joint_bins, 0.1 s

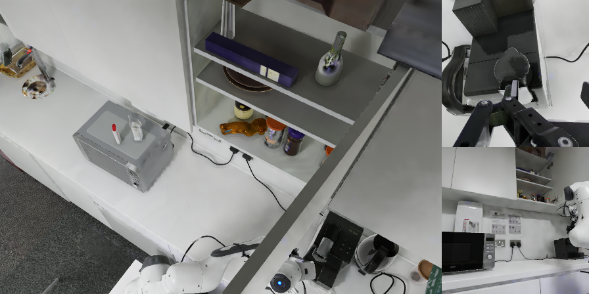R joints -28 2 -19 -107 37 137 -55, 525 -456 284, 65 -11 -75, 21 98 4, 73. Camera -42 -391 1862, 45 29 -85, 56 -83 1

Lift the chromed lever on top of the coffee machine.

126 129 128 129 134 128 122 214
